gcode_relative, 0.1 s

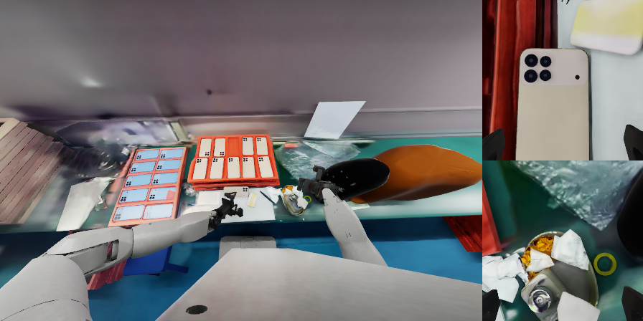R 411 -297 240, 46 -12 -88, -26 -96 0, 89. L 378 95 76, 65 -52 -56, -66 -2 -75, 87. Base. Head 0 60. Camera 161 58 928, 51 0 -86, 0 -100 0

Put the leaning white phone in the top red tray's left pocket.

T2 G91 G1 X1.5 Y0.1 Z-2.8 A0.3 B-0.2 C-0.2 S88.4
